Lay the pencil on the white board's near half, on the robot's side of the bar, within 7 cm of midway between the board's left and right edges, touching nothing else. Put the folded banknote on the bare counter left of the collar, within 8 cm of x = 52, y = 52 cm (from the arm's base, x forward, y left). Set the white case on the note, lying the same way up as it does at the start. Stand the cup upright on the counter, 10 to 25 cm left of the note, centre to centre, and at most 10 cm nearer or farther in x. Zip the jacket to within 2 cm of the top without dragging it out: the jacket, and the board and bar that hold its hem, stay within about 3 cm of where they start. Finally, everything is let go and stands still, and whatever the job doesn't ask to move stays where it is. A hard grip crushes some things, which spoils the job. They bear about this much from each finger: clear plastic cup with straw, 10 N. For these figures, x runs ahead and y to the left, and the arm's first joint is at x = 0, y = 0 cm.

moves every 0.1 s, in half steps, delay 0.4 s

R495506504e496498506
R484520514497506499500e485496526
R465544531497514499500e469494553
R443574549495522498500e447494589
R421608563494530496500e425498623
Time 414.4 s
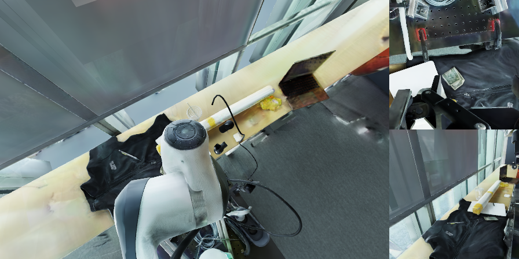C571 R489648249490597477412480457090e532544158

R408638574491538495500e405508651
R403668578490544491500e389524674
R404694575489548490500e377544688
R414714568487552486500e375566691
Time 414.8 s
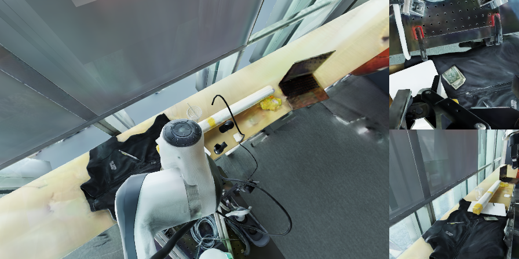C571 R484656253488596476409480464090e528544166

R427728557487554486500e374588685
R440732542488552483500e379606672
R456726528492550482500e389616650
R468710516494548481500e403618626
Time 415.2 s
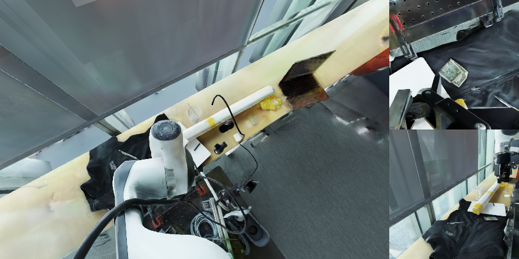C571 R471682260487596475403483486090e514548187

R475682507495542485500e418612602
R482646504499534487500e437594576
R484598507500526491500e458568549
R486552513500518496500e477540528
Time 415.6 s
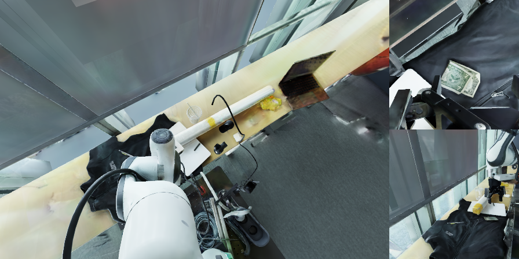C571 R466711262489595472401490508090e500559206

R483520516502512499500
R484502518503508501500
R485496515503506501500
R488498512503506501500
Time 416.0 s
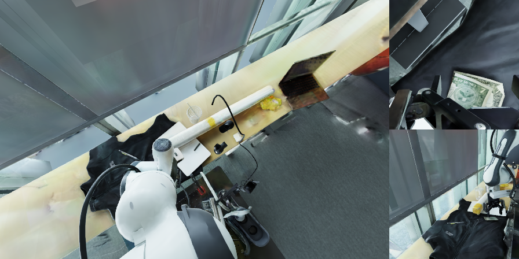C571 R465733260492595471402498522090e491572218

R491498509503506501500
R492500506
R495500502
R496500502
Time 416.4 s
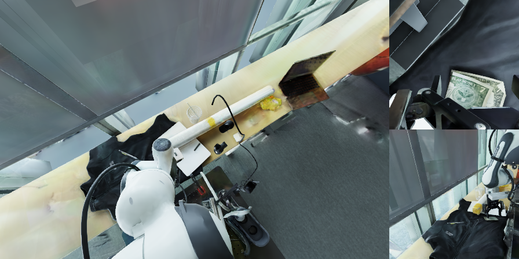C571 R464734262491596472403498524090e490574219

hold
hold
hold
hold
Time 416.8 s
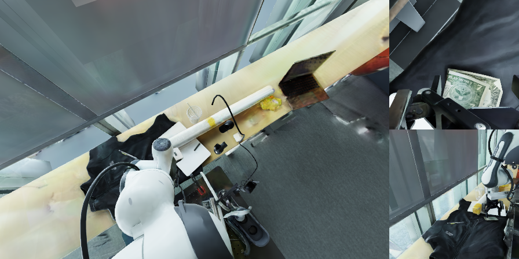C571 R463734262491596473404498526090e490574219

R500512500
R499524498499500498500
R501524497
R500530500
R499530503501500497500
R497528503
R497522503
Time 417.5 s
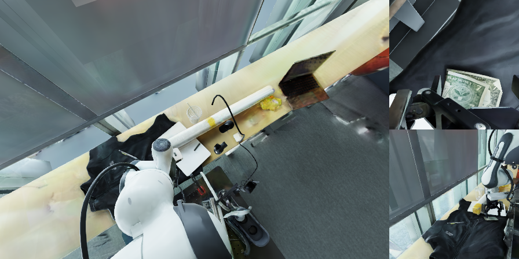C571 R463735262491596473404498527090e489574220

R497520503501500497500
R499520503
R499522503
R499522503498500496500
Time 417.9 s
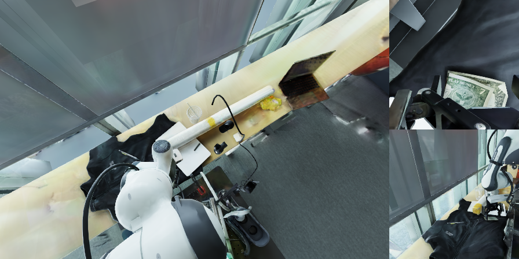C571 R463739262492596473404499527090e488577221

R499518503
R499512503
R500512500
R502512499
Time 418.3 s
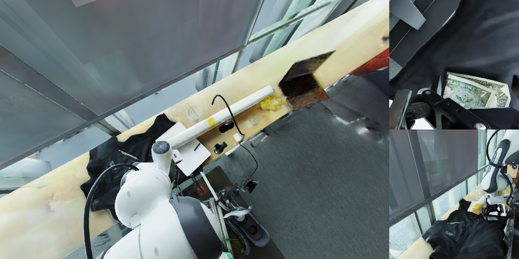C571 R463742262493596474404500527090e487579222

R504512498
R504510498
R504510498
R504510498
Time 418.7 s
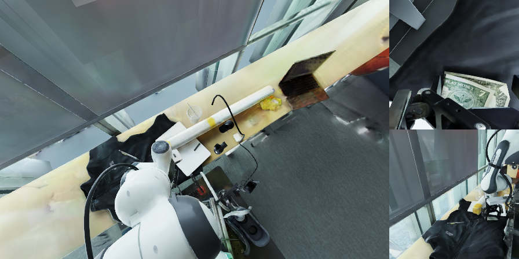C571 R463742262493596474404500527090e486579222

R503512497498496495500
R505514496498494490500
R505516496496494486500
R505516496495492483500
R505516496494494485500
R505514496493494490500
R505512496493496494479
R505510496494496496479
R505512496494496496481
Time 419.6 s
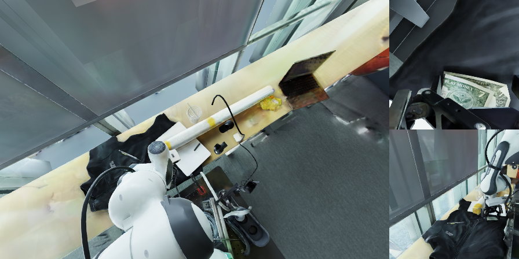C571 R463743262498597474404505526090e483580221

R501510493495496498490
R501508493495496498491
R503506492495496498491
R503506492495496498491
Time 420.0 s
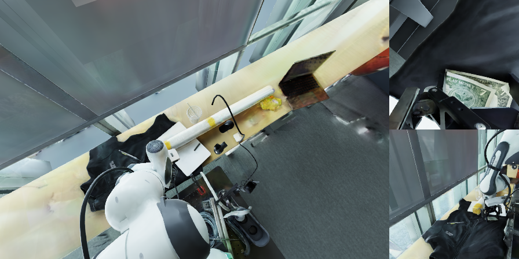C571 R463742263500596474404507526079e482580220

R503506492495496498490
R503506492495496498490
R503506492495496498490
R503506492495496498490
R503506492495496498490
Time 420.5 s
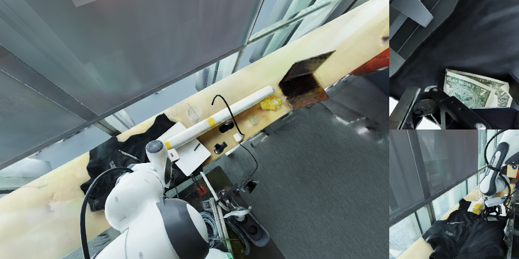C571 R463743263500596474404507526078e482581220

R503506492495496498490
R501494488495496498490
R501482487495496498490
R497470484495496498490
R497456479495496498490
R499458478495496498490
R505462481495498498490
R512468482494498496490
R518474481494498496490
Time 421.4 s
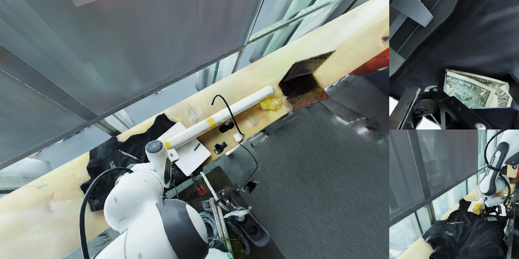C571 R462742263500596474404507526078e482581220

R519476483494498496490
R519476483494498496490
R516478486
R509482490
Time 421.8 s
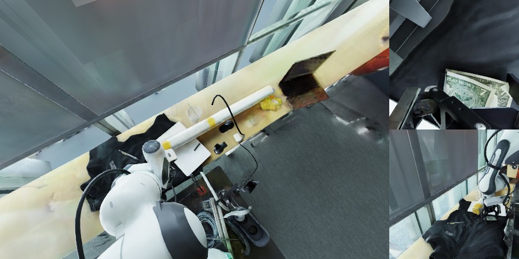C571 R460740262500597474403507525078e481579218

R504488494
R501496497
hold
R500506500
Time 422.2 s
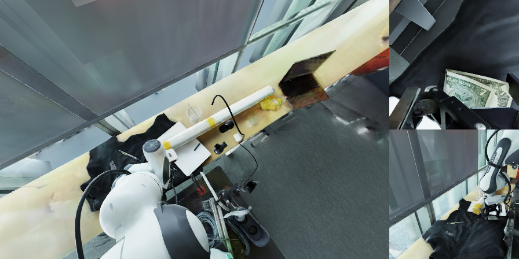C571 R463738261501596471403509525078e482578218

R499506503
R499506503
R500506504
R500506504
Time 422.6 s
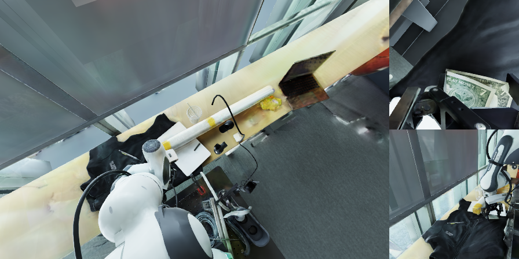C571 R463737260502596471403509524078e483576217

R500506504
R499506503
R497506503
R497504503
R497504503
R498504505
R498504505
R498502505
R498502505
R497500503
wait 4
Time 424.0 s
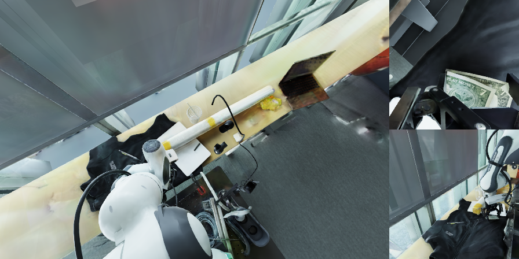C571 R463737260502596471403509524078e482577217

R475488489
R451474478
R447472475
R434464466
R428458460
R421454456
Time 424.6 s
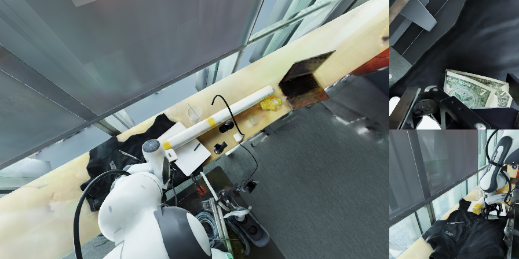C571 R462737260502596471403509524078e482577217

R435456461
R434462459
R431466458498502501490
R423470455
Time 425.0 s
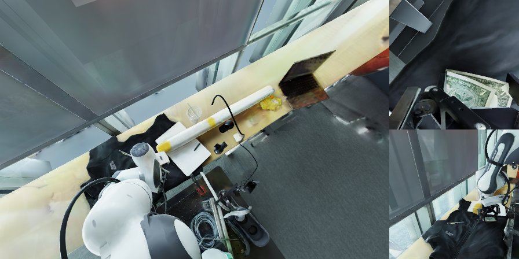C571 R450734256502596473403509524078e479576212

R439474461498504501490
R437478460500510500490
R432482460504516498490
R423484460506520499490
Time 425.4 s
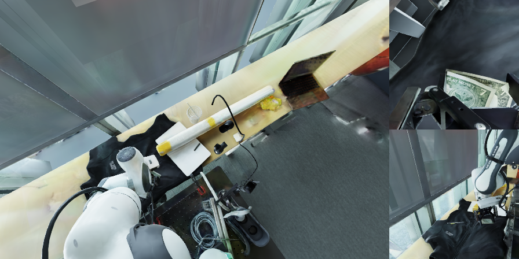C571 R440731252502596474404508525078e476574209

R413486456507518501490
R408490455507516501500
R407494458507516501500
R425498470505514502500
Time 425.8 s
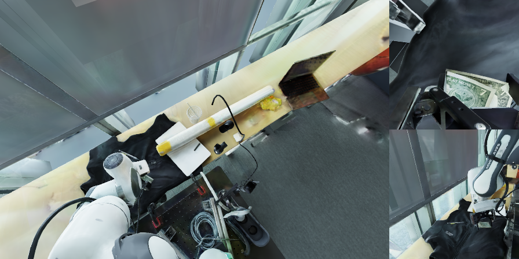C571 R429730246502597475405509531072e473574204

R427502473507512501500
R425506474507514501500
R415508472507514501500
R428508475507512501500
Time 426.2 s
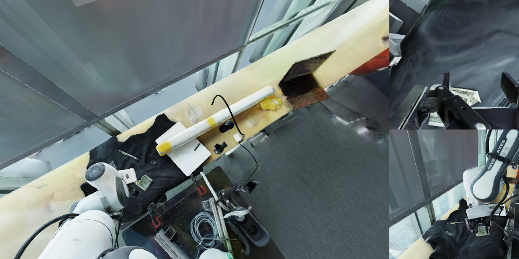C571 R417728240501598478407509537068e469574200

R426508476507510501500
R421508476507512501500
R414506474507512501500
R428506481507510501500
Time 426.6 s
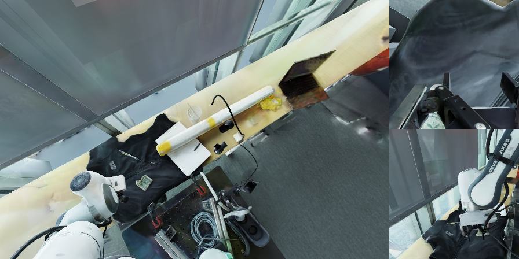C571 R404728234500598482410508543068e465577195

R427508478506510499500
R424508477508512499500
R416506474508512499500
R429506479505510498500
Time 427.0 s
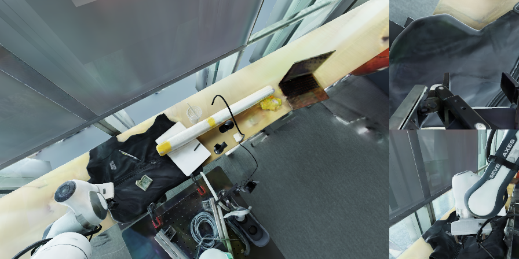C571 R394728229498599484412506547068e461579191

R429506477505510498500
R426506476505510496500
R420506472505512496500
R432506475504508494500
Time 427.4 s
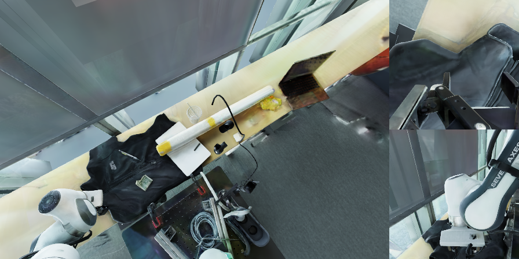C571 R381728224497599489415503553068e457583186

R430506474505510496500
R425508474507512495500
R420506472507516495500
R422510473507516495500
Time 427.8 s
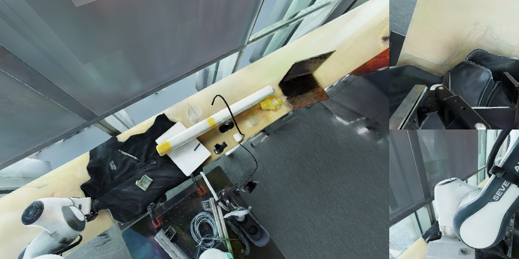C571 R372729220496600491418502558068e453588183

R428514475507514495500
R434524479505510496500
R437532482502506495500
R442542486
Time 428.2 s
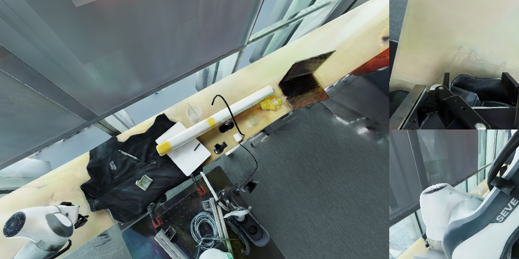C571 R359729214496600496423500564068e449595178

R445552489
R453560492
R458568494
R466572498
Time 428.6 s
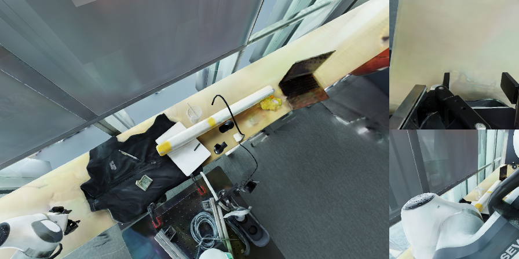C571 R350732210497600498426500567068e446603175

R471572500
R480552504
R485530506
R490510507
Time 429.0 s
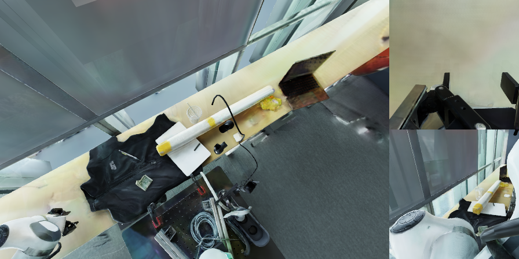C571 R345740208498600498426500567068e443613175

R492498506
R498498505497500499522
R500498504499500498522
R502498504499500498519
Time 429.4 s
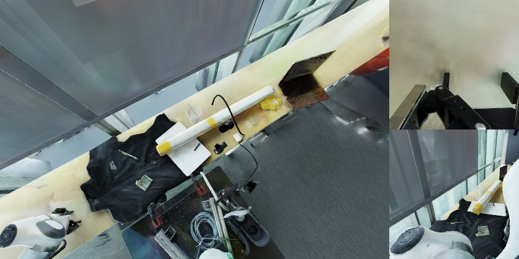C571 R343748207498600499426499567068e442623176

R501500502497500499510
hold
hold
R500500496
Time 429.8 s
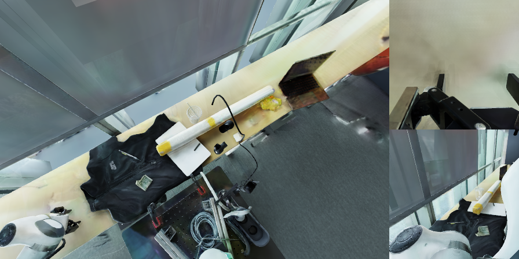C571 R342747208498600499426500567089e443624177

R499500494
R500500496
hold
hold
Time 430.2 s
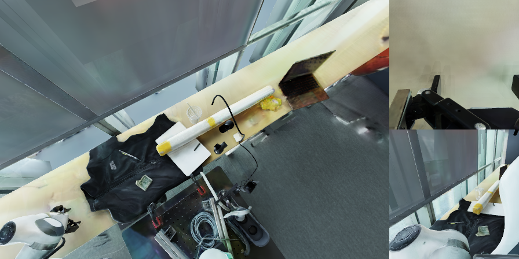C571 R342748209499600498426500567090e443625177

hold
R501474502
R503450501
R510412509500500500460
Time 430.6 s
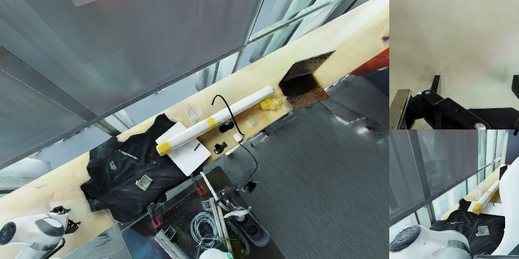C571 R342748208499600498426500567090e443624177

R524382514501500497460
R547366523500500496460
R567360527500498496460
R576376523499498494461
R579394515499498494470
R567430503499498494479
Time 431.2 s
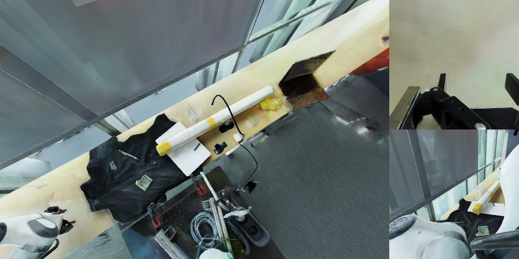C571 R339736210496600498427498568068e443616177

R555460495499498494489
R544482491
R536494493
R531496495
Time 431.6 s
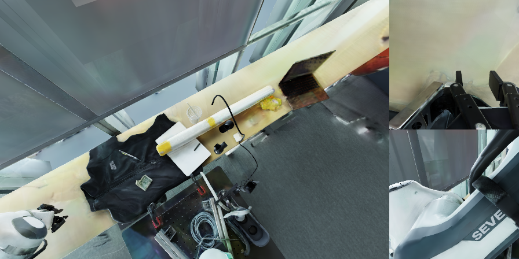C571 R344721215496600498427499568035e446603177

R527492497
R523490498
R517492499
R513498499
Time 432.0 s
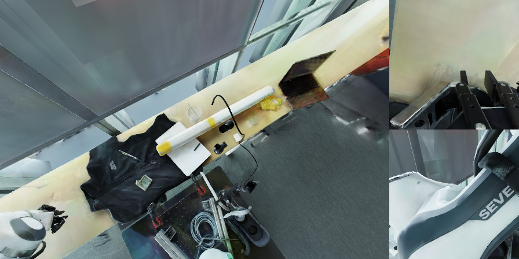C571 R347719214498600497426500568029e447598177

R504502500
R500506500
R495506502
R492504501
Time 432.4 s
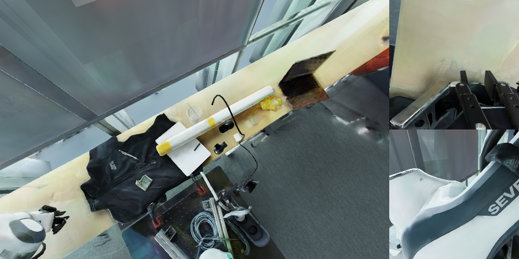C571 R350717214499600498426501567029e448596176

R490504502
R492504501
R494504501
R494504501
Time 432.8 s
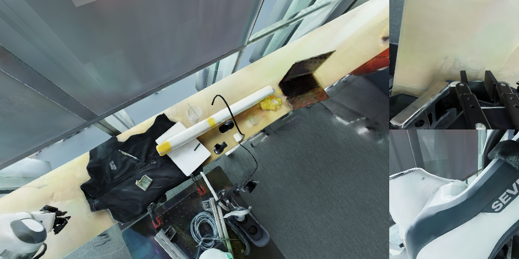C571 R351717214500600498426502567029e448595175

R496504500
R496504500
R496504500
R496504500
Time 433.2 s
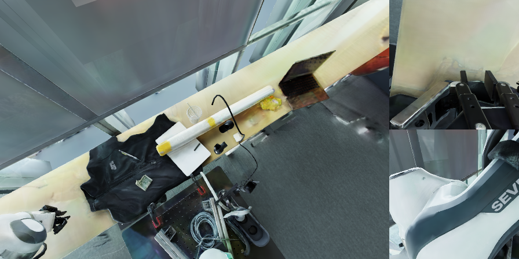C571 R350717214499600498426501567029e448595175

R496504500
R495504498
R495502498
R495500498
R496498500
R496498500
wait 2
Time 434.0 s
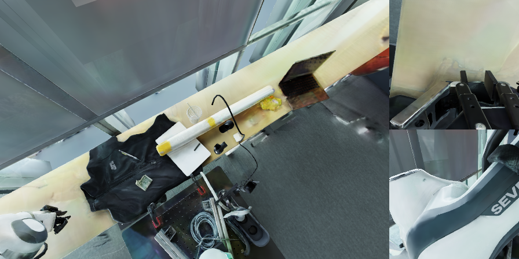C571 R350717214499600498426501567029e448595175

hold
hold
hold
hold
